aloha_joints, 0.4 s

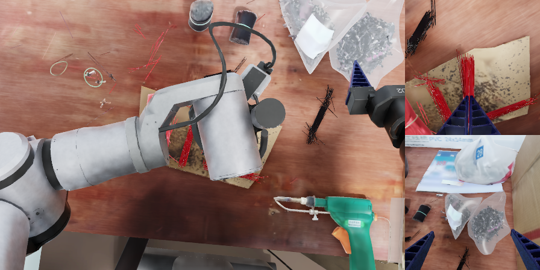R joints -10 -8 -7 -138 -15 87 -93, 436 -223 226, 80 12 -59, 15 -99 0, 103. L joints -53 21 -55 -93 42 91 49, 332 2 48, 13 -8 -99, -48 -87 1, 4. Camera 237 55 867, 10 -2 -99, 11 -99 3
[-0.917, 0.373, -0.967, -1.630, 0.733, 1.592, 0.848, 0.04, -0.181, -0.136, -0.129, -2.417, -0.265, 1.524, -1.622, 1.00]

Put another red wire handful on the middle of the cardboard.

[-0.872, 0.324, -0.966, -1.564, 0.648, 1.596, 0.553, 0.00, -0.181, -0.136, -0.129, -2.417, -0.265, 1.524, -1.622, 1.00]
